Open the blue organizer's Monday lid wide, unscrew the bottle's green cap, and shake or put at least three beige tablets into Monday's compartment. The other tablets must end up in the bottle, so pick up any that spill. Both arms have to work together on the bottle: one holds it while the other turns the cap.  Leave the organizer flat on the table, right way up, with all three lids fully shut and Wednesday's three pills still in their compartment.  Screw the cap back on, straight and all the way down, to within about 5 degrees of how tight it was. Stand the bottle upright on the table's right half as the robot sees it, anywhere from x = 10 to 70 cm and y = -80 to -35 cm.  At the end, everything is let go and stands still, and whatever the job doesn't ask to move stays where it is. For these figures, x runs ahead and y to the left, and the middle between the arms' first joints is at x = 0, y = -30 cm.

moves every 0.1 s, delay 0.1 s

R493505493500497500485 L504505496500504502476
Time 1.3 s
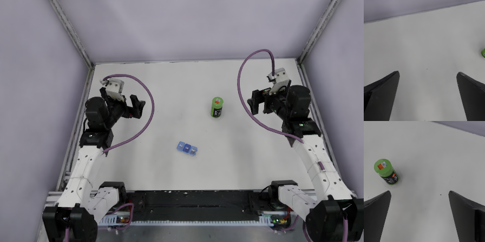C560 R567681377469535588594499534087 L448678377537522590593491465087

R487509487499494499485 L509510491500509503476
R478515478499490499489 L515518485500515505483
R471515472499487499500 L520524480501521507500
R475511476500488499500 L518521482501519507500
R475512476500487498500 L519519481502521508500
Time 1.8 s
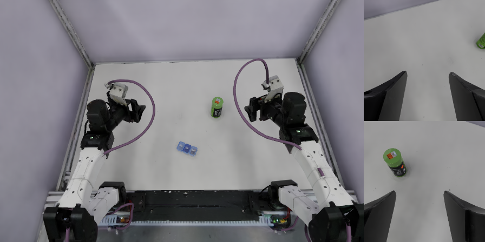C560 R562687371462538584591500541072 L451683374545525586589493455063

R475514475500487498500 L521519480503522508500
R477515477500488498500 L519518481502520507500
R475515475500487498500 L520522479501521507500
R475515476500487497500 L521522478502523508500
R477513479500488497500 L519521480502520507500
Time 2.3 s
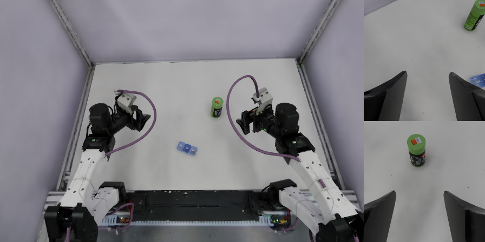C560 R553693362451540577585501553072 L457689369560527575578500438063

R475516478500488497500 L520525478501521507500
R475517478500488498500 L523527477500523507500
R478515482501489498500 L521524479500521506500
R476514484502490498500 L522526478500523507500
R474512487503490499500 L523527477500523507500
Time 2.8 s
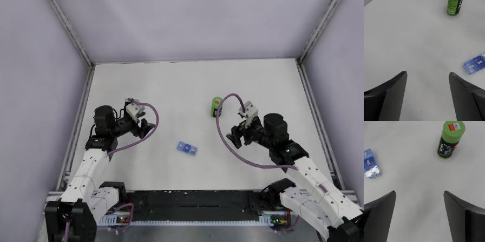C560 R542701352439545566574502567072 L462696363572532562563507423063

R476509490503491499500 L521524479500521506500
R472511491503491500500 L522527478500522506500
R471512494503491500500 L522528478500523507500
R474510497503493501500 L521525480500521506500
R470512497503492501500 L522527480500522506500
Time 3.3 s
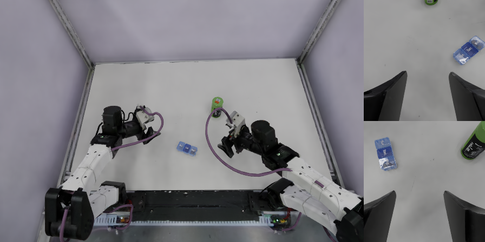C560 R532709345432548555563501578072 L469704359580539545544512411063

R468510500504492502500 L523525482501523505500
R471507502504494503500 L521521485501521504500
R468508501503493503500 L523521487501521504500
R469505503504494504500 L522515491503521503500
R468505503504493504500 L523512493503521503500
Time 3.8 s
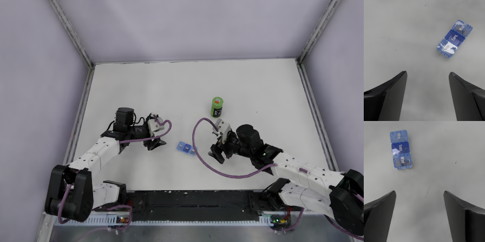C560 R522718342427551545553502585072 L476716354584548526523512403063

R476500504504496504500 L517506494503516501500
R479496506504497505500 L515504494503514500500
R480493506505497505500 L514503493502513499500
R480496504504497505500 L515504493501513499500
R481496504503497504500 L514503493500512499500
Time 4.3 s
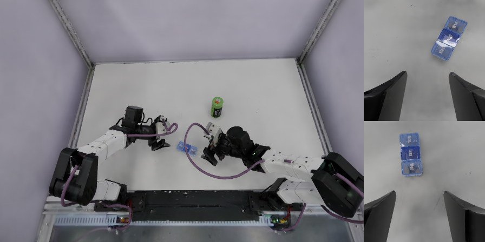C560 R515723341424552540547502588072 L481721353584552514508515401063

R482493505504497504500 L512501493500510499500
R484492505504498504500 L511500493500510498500
R483491505504497504500 L511500493500509498500
R482490506504497505500 L510501493499509498500
R483490507504498505500 L511500493499509498500
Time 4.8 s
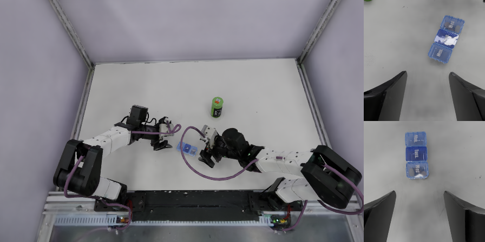C560 R512726340423553537544502590072 L483724353584554509500515401063

R484487507504498505500 L509498494499507498500
R485484507504498505500 L508496493499506497500
R487483507504499505500 L506496493499505497500
R487483507504499505500 L505495493499505497500
R487483507504499505500 L505495493499505497500
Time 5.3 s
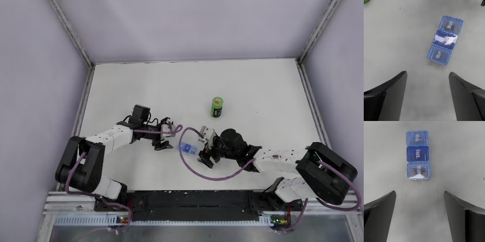C560 R511728340423553536544502590072 L484725353584555506497516401063

R488483507504499505500 L505495493499505497500
R489485507504499505500 L505496494499504497500
R493490504503499503500 L504496496499503498500
R497496501 L503498497
hold
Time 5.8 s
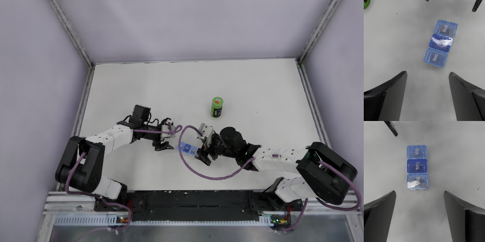C560 R508723342421548537543501590072 L485724351585553503494515401063

hold
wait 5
R497504501 L501503500
R493508502 L502504500
R489513503500499500500 L504506499
R488513505 L504507500500498500500
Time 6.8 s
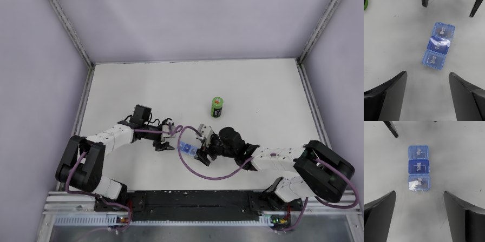C560 R507725342421549536542501591072 L486724350585552501492515401063

R488509506501499501500 L504508500
R490501506 L501509500500496501500
R491498505502500503500 L500510499499496501500
R493500504502500503500 L499510499499496502500
R494505502 L499510500499496502500
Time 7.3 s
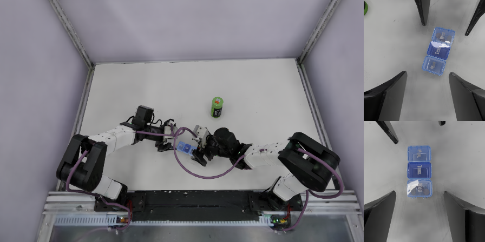C560 R504729343421550535541501591072 L489724350586551501492516402063

R495507502 L499511499499496502500
R495507502 L498511499499496502500
R496504502 L498511499499496503500
R497502502 L497509500500496503500
R498499501 L496509500500496503500
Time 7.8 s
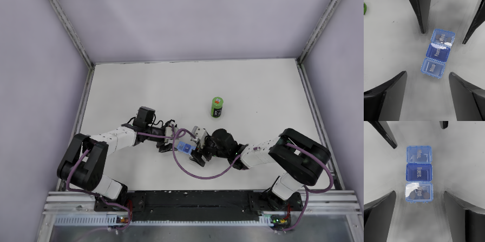C560 R503733344420550535541501591072 L490725350586551501492516402063

R498498501 L495508500499496502500
L495508500499497502500
L496506501499497502500
L497503502
L498502502
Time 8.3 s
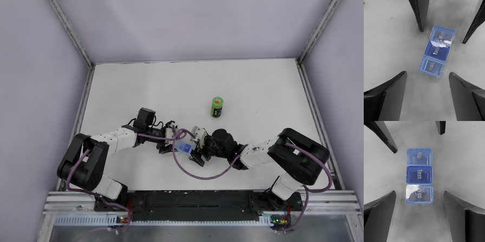C560 R502732344420548535540501592072 L489727350585552503494515401063

hold
hold
hold
R501501500500500499460 L501507498
R501501500500500499460 L502515497
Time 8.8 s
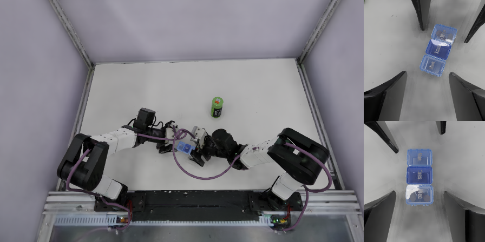C560 R502732344420548535540501592066 L489727350585553504495515401063

R501501500500500499460 L503516499
R501501500500500499462 L504512503
R501502499500500499462 L507502512503501498500
R501503499500500500462 L509497517503501498500
R501503499 L509493515503501498500
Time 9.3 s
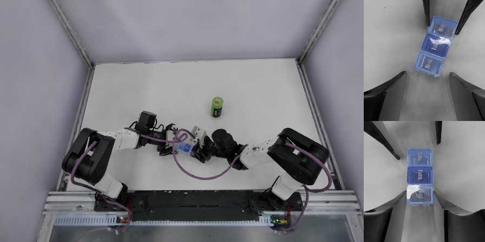C560 R502732344420548535540501592039 L489734350584554503496512401063

R501503500 L509487515503501498500
R501503500 L507482512504501498500
R502503499 L506479509503501498500
R502503499 L505475508
R502503499 L506470509503501498500
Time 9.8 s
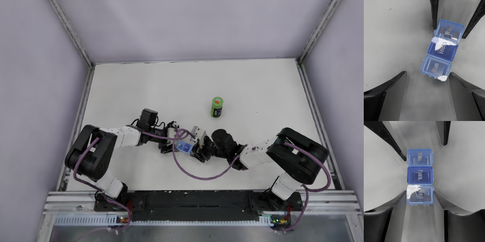C560 R501732344420548536541500591039 L490733352584554503496512401063

R502503498 L507467512503501498500
R502503498 L508467514503501498500
R502503497 L510470519504501498500
R502503496 L511471522504501498500
R501503495 L512477524505501498500
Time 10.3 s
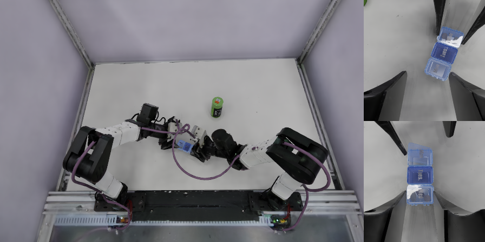C560 R502732345420547537542500591039 L491727355584554502496511401063

R501503495 L511485522504501498500
R502503497 L508496515
R502503498 L507499512
R502503499 L506494511
R503503499 L507492512503501499500
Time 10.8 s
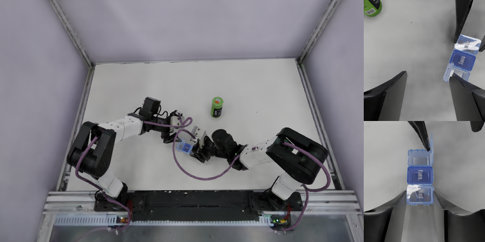C560 R501732344419547535540501591039 L494725360584554503496513401063

R502503499 L507493512503501499500
R502503499 L507496513503501499500
R502503500 L507498513503501499500
R502502500 L506496511503501498500
R502502500 L506493510504501498500
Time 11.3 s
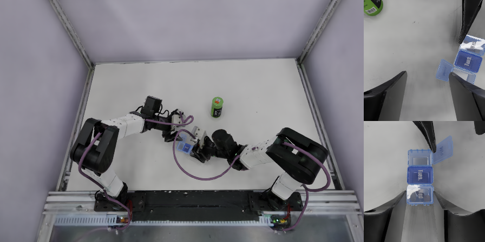C560 R501732344419547535540501591039 L494727362584554503496511401063

R502502500 L505490510504501498500
R502502499 L505490509504501498500
R502502499 L505490509504501498500
R502502499 L505490508504501498500
R502502500 L505491508504501498500
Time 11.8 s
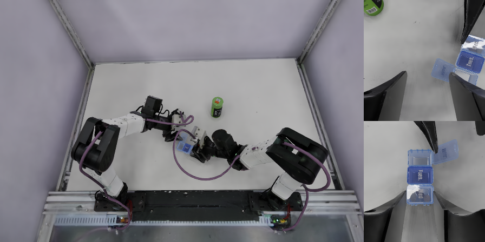C560 R501732344419547535540501591039 L495726363584554503496512401063

R502502499 L503494504
R501502499 L501498501
R501502499
R502502499
R502502500
R502502500
R501502499
R501502499
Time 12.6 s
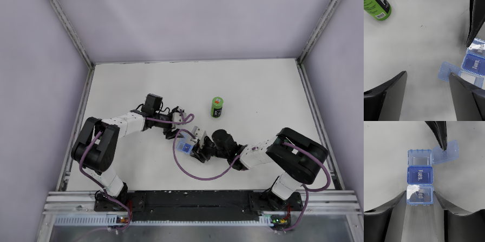C560 R501732344419547535540501591039 L496725365585552504496515401063

R501502499
R502502499
R501502499
R501502499
R501502499
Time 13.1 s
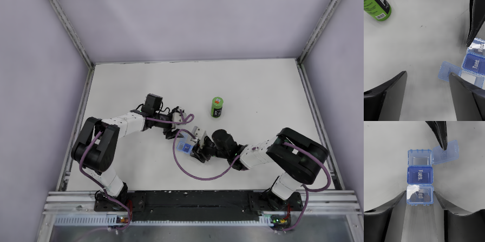C560 R502732344419547535540501591039 L496724365585552504495516401063

R501502500
R501502500
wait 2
R500502499
R501502499499500499540 L497491499499500501513
R501501499499500499540 L494481500499501501513
R504488499499500498540 L485468504500501500510
R500464504502501500506 L478456509
R505453510501502498500 L478456508504498496500
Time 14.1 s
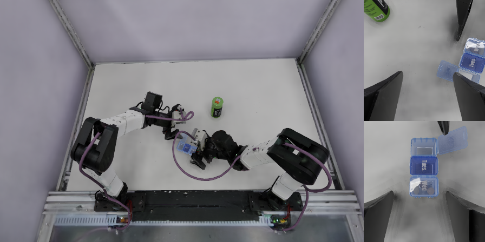C560 R504735341422553532539503592079 L494721365585553502494514401076

R504441520501502498500 L485463502506497494500
R500434530503502499500 L493473495506497493500
R503439539503502498500 L498480493506496493500
R506447540502500497500 L501483496506495492500
R508452543502499496500 L503482499507494491500
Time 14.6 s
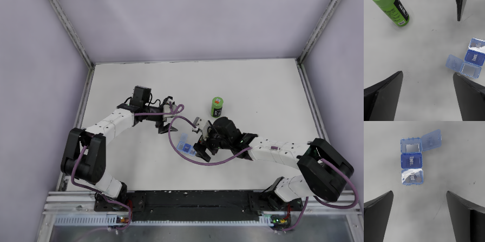C560 R511722346430564532545505589080 L490709367588547510498523403076

R501460533504497499500 L504484502506495493500
R499463534504496499500 L504483503507495492500
R500465536503496498500 L504482504508494492500
R503458548503497498500 L504482501508493491500
R498459543506498501500 L504483502507494493500
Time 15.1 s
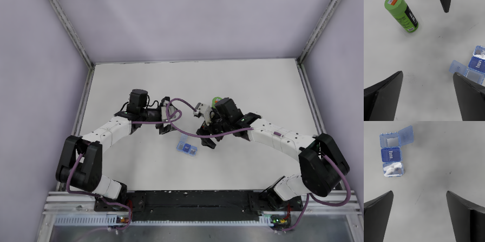C560 R517716355440575527547506588080 L490706367591539517506529405076

R500463541506497500500 L505480504508494493500
R503468540505496498500 L504481505508493492500
R506466551504497496500 L503482504509491492500
R503468546506498499500 L502485504507492494500
R505473543506498498500 L501486506506493496500
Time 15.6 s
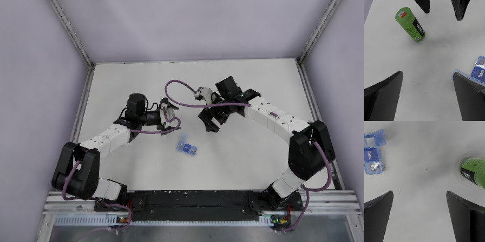C560 R523710368448582523549507587080 L492702366593529523512536407076

R509478542504497496500 L500489508504494497500
R511479551504498495500 L498494506502495498500
R509480548506499497500 L498497504501495499500
R509484540507499496500 L498498503500495500500
R506483534507498497500 L498499502500496500500
